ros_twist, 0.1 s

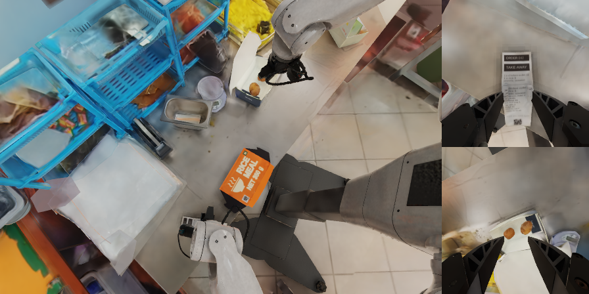R 403 -286 173, 3 -22 -97, 53 83 -17, 43. L 412 276 34, 17 6 -98, 25 -97 -1, 52. Camera 392 191 770, 11 -26 -96, -91 -41 1

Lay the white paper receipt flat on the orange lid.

right_twist: {linear: {x: 0.000, y: 0.000, z: 0.000}, angular: {x: 0.00, y: 0.00, z: 0.00}}
right_gripper: {position: 0.044}
left_twist: {linear: {x: -0.133, y: -0.149, z: 0.110}, angular: {x: -0.02, y: 0.01, z: -0.72}}
left_gripper: {position: 0.047}
